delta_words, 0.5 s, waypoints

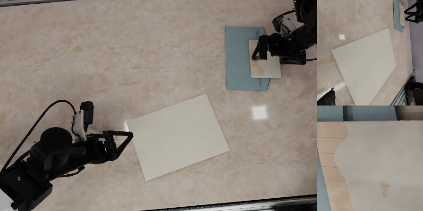R 326 721 333, -23 97 4, 97 24 -4, 94. L -116 645 80, 71 57 42, 64 -77 -4, 93. Camera 752, -2 97 25, 100 2 0

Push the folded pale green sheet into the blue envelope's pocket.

R left 17 down 5 away 10 tipnear 1 open 1 L right 0 tipaway 0 open 1
